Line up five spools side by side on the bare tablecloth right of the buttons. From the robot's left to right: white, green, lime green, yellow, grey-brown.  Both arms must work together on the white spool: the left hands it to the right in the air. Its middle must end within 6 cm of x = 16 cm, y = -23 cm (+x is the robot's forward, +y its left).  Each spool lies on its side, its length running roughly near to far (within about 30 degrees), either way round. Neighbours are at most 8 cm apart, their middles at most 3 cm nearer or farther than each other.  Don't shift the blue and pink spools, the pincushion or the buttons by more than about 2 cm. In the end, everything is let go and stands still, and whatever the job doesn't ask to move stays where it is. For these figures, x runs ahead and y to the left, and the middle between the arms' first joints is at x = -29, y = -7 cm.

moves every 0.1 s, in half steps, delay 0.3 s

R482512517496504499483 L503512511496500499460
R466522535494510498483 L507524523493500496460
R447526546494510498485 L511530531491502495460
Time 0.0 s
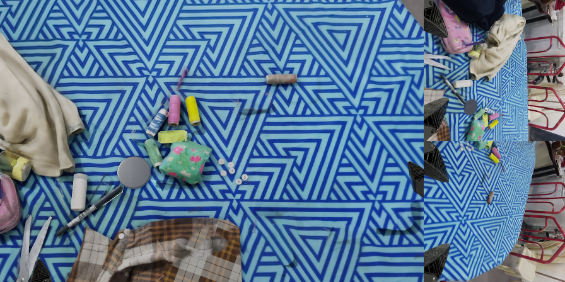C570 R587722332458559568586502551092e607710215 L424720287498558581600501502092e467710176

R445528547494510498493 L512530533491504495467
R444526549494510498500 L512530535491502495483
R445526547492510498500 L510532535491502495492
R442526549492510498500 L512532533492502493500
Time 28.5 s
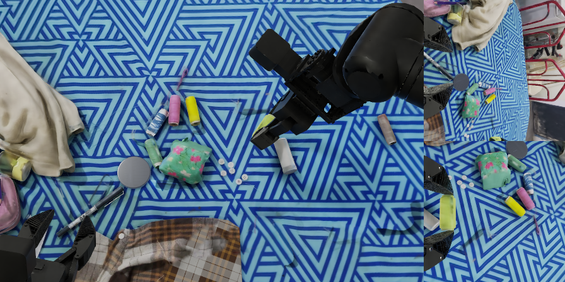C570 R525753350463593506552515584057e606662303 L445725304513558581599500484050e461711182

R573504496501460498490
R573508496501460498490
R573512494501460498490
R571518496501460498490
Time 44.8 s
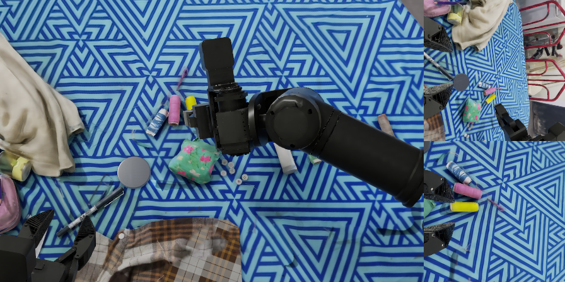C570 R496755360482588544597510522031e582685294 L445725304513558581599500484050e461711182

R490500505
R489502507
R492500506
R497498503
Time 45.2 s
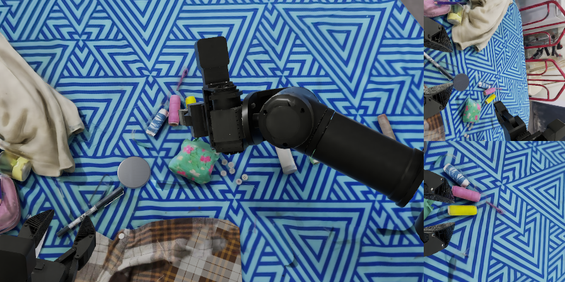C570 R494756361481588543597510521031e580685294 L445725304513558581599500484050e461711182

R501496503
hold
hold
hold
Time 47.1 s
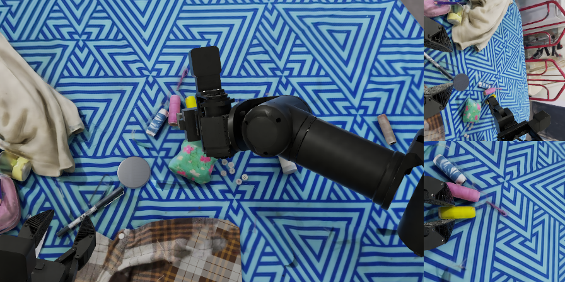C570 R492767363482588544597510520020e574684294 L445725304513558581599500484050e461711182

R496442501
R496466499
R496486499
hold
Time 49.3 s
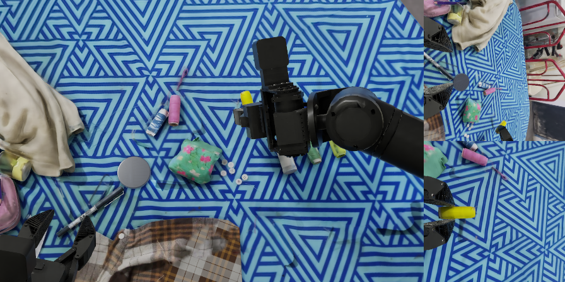C570 R520753359484588545597507522020e605683293 L445725304513558581599500484050e461711182

R570502485
R572502485501498498490
R572500485501498496490
R570500485
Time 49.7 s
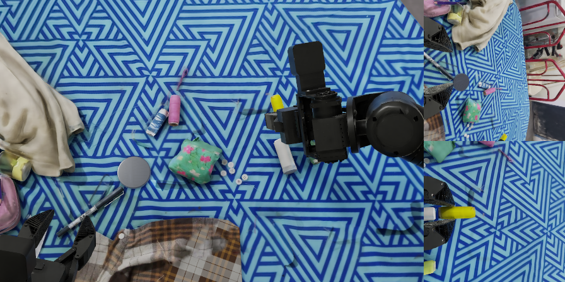C570 R533752357485588545597506522020e615683289 L445725304513558581599500484050e461711182

R570502485499498497490
R572504485
R572508485499500496490e547486467
R572512485e543486464
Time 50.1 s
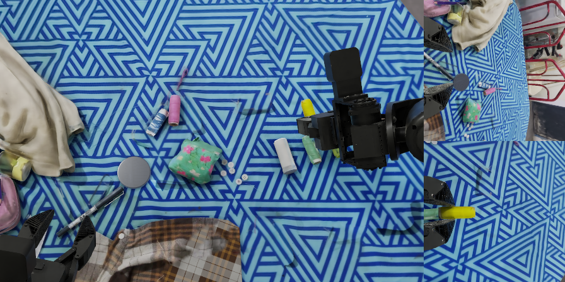C570 R549752355486588546597504523020e628678284 L445725304513558581599500484050e461711182

R570518485501498498490
R571522487
R543518491
R530526493499500497490
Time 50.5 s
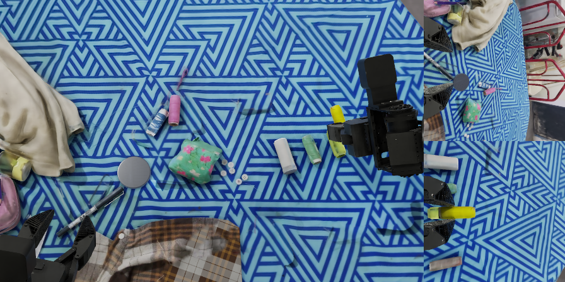C570 R561753352487588545597503523020e637675279 L445725304513558581599500484050e461711182

R523530495
R532536493499500496490
R523526495
R511524497
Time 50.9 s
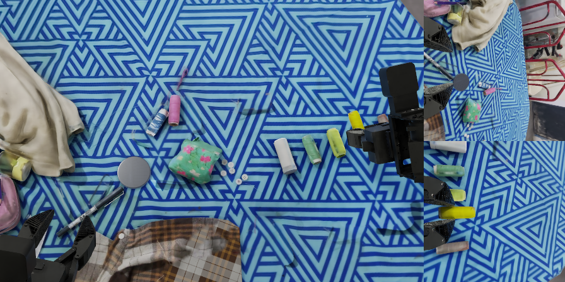C570 R570756351487588546597502525020e642672275 L445725304513558581599500484050e461711182

R504524499
R503524497
R501520496
R503518499
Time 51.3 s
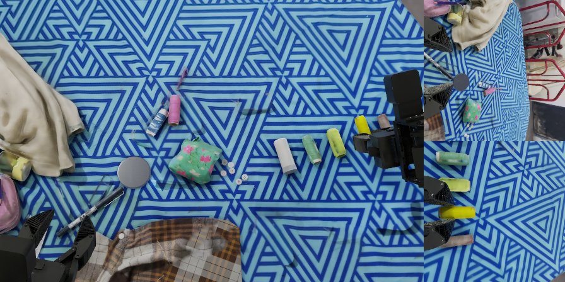C570 R574761350489588546597500525020e643672273 L445725304513558581599500484050e461711182

R501518498
R501516498
R501516498
R500512500
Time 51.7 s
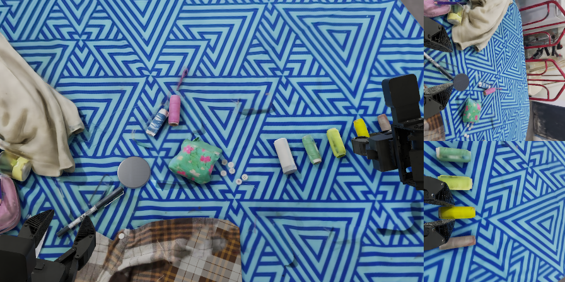C570 R574764350489588546597500525020e642673273 L445725304513558581599500484050e461711182

R501510498500500500514
R501506498500500500513
R501504498500500500510
R501504498500500500505
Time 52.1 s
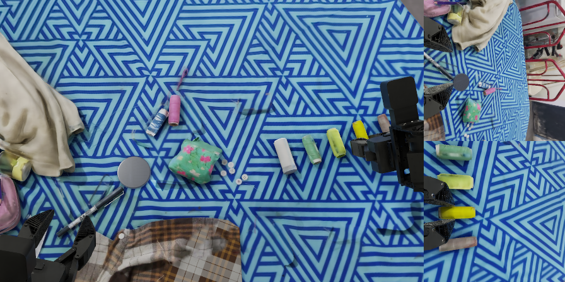C570 R574767350489588546597500524020e642674273 L445725304513558581599500484050e461711182

hold
hold
hold
hold
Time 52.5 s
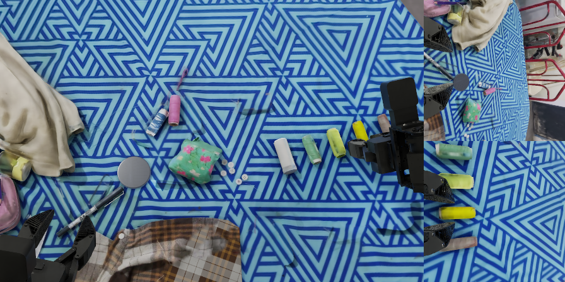C570 R574767350489588546597500524030e642674273 L445725304513558581599500484050e461711182

R501474496
R503446490504500501500
R506426483512500502500
R507426471518500504500
R508442454515498505500
R512456449514498502500
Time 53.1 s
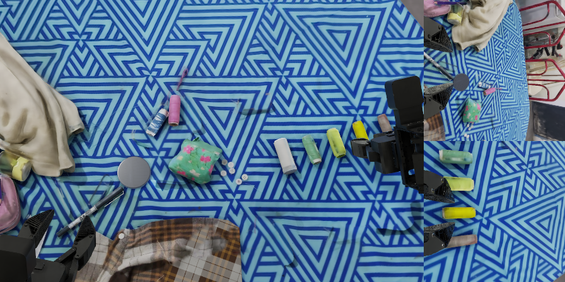C570 R574763349488588546597500524031e644672272 L445725304513558581599500484050e461711182

R513462447514498502500
R512466445514498502500
R512472443510498501500
R512476445510498503500
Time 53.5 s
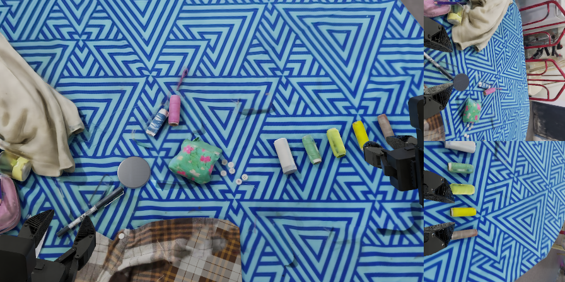C570 R577748342486580559597500524031e653659265 L445725304513558581599500484050e461711182

R509486467
R504502480
R499500496
hold
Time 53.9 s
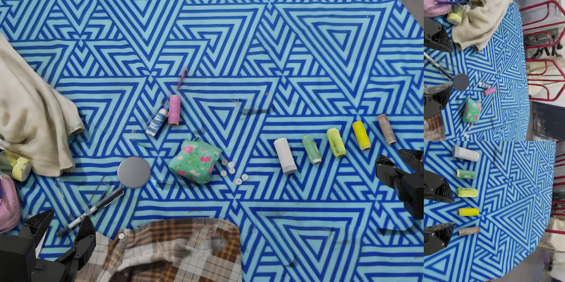C570 R579742335484574566597500524031e657649261 L445725304513558581599500484050e461711182

hold
hold
hold
hold
